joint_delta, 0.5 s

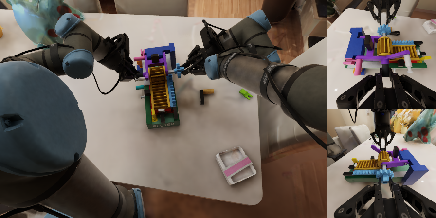R joints -65 -128 -91 -40 142 -75, 597 63 110, -22 78 -58, 97 26 -2, 26. L joints -67 -102 -114 -58 62 99, 547 249 113, 12 -49 -87, -97 -26 1, 22. Camera 84 12 758, 45 15 -88, 16 -98 -8

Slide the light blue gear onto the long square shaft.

R514497499519497522474 L500500500500500500478
